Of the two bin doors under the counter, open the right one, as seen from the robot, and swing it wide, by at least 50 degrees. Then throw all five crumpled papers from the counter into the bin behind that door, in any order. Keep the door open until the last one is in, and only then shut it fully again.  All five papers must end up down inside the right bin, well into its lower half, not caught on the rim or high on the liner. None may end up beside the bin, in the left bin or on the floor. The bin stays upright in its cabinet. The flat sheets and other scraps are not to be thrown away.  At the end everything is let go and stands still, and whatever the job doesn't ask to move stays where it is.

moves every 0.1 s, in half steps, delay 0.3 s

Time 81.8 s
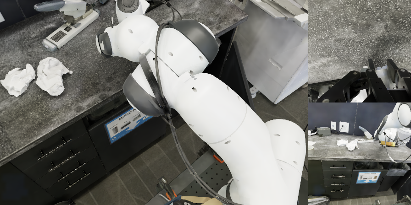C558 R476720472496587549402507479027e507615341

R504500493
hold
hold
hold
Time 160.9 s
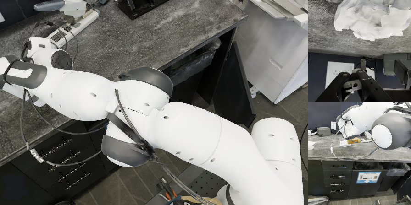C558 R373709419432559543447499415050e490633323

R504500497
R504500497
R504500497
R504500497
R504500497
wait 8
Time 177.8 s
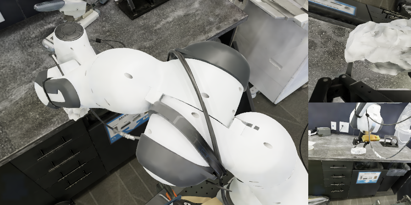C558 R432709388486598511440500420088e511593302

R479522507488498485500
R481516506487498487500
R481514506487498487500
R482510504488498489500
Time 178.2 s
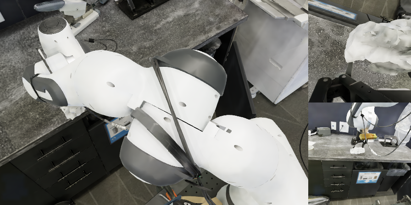C558 R428713390494600506441501419088e505599304

R484506501490498493500
R487502498493500496500
R489500495
R491498491
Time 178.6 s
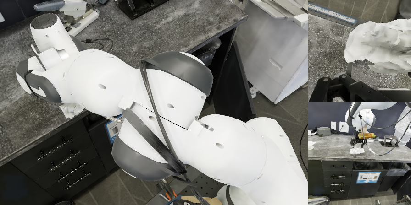C558 R427715391499600501441501419088e502603307

R492496489
R495496493
R497496496
hold
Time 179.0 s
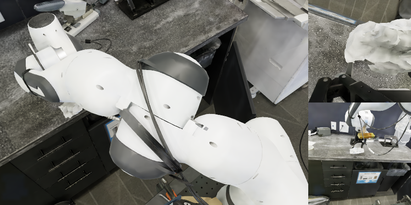C558 R426715391500600500441500419088e501605308

hold
hold
hold
hold
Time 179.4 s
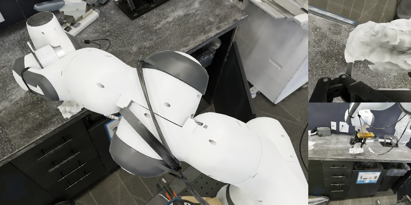C558 R426715391500600499441499419088e501605309

R494500508506504505500
R486504520512508511500
R474508538523514521500
R465514552532520530500
R461520554534524535500
R461524554536526536500
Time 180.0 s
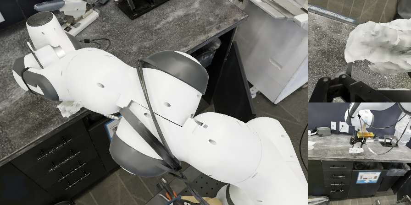C558 R424714393498600503439501421088e501605309

R462524557538528535500
R467522557537526534500
R477516545530520524500
R484512541527518522500
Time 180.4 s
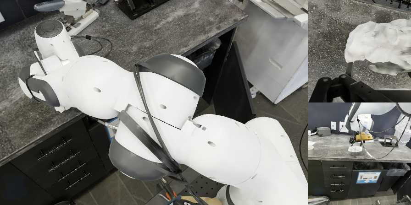C558 R417716401482596520430501429088e499607307

R486506540526516520500
R487504538524516519500
R491506536522514518500
R495504531518512513500
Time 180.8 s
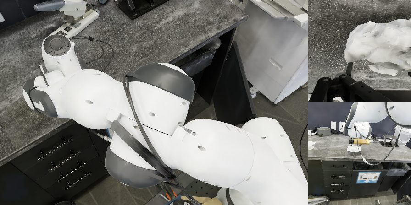C558 R412719407473591533424501435088e496611306

R496504530517510511500
R495502531517510511500
R493500532518510513500e488522505
R490500533518510513500e487524507
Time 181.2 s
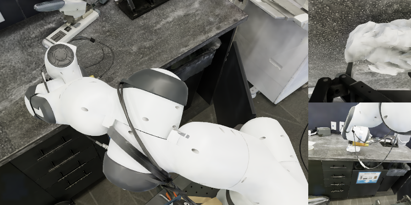C558 R411720409470587540420500439088e495614306

R494502530515508510500
R497500528512506506500
R499496524511504505500
R501496521511502505460
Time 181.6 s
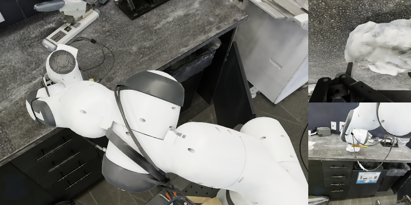C558 R409721411468583545418499442088e494616306

R503496517509502505460
R504496518510502503460
R506498514506502501460
R504498509504500500460
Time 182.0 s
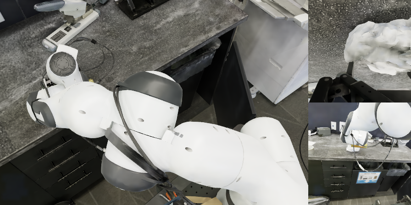C558 R408721413467582547418499443075e493617307

R502498505504500500460
R501496503503498499460
R500496500503498499464
R501498498501498498474
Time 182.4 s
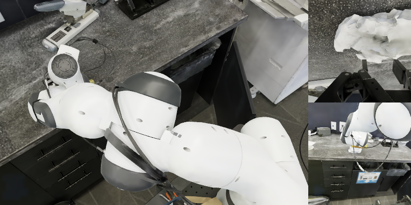C558 R409721414467581549417499445036e493617307

R500500500500500500484
R500500500500500500494
hold
hold
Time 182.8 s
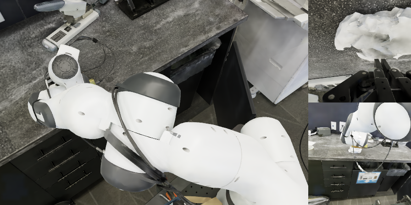C558 R409721415466580549417500444000e493618307

R504496500499494497540
R507490499499490497540
R511484496497484496540
R513478496495482497540
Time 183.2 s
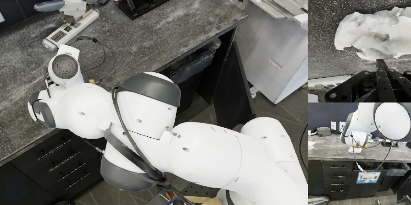C558 R409720415466580549418500443003e493618307

R514474489492480498540
R516468486492478498540
R524460479491468495540
R531452473490458493539
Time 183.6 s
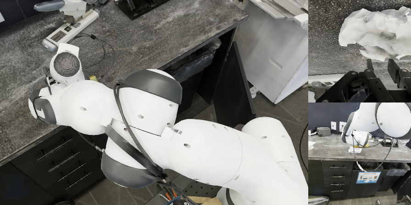C558 R410720416465580548422504437040e494616310

R537448472488452492529
R540442469487448491520
R539444466486444488511
R539448463487442487500
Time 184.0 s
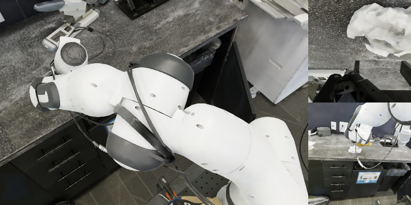C558 R412716417461582542433506426077e499609316

R539458463487442487500
R536468464489442486500
R535482466489444486500
R533492470489444486500
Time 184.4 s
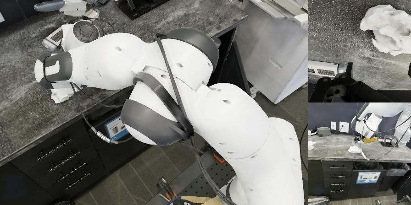C558 R417709418457586529454507411088e508601322

R530502472489444486500
R525508477489442486500
R521512481491442487500
R519516485491444487500
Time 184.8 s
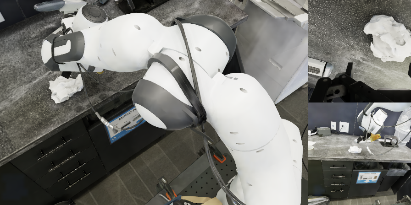C558 R422709416457589514479506402088e513598327

R515520488493448487500e513514545
R512522490495456488500e509518540
R508522493495462488500
R506516492496472491500
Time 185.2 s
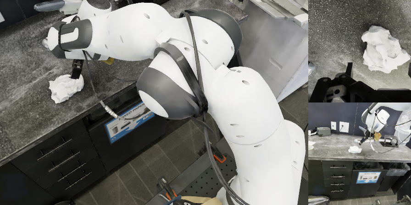C558 R425711415460592501506503400088e515598331

R504514493496474491500
R506514492496474491500
R508514493496472491500
R508510493496476491500
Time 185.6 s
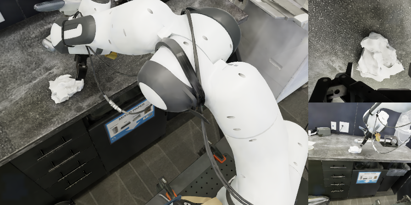C558 R426714415464593494521502402088e515601335

R507506495495484493500
R505500494496490494500
R505498494496494494500
R506496492496494494500
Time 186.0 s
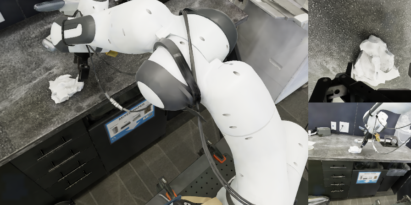C558 R427716415466594490530501405088e514603337

R506496492496494496500
R505496494
R504496497
R504498497
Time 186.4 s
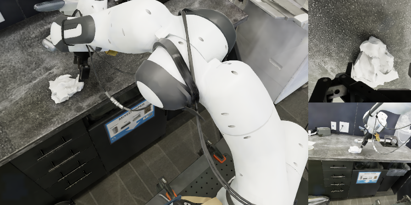C558 R427716415468594489533500406088e514603338

R500498496
R500498496
R499498497
hold
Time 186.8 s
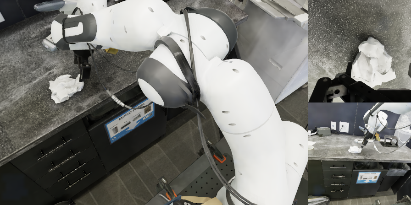C558 R428716415469594488534499406088e515603339

hold
hold
R491526495501502498500
R480554490
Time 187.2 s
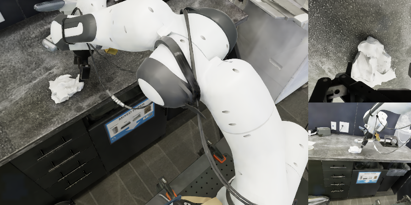C558 R427716414469594487534499406088e515603339

R481554493
R473574495
R465584503505504503500
R464580504505504503500
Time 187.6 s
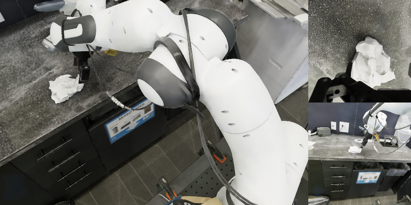C558 R427719412470594486534497406088e514605339

R462576505504504504500
R462570508504504504500
R470548512506504505500
R476530512506504505500
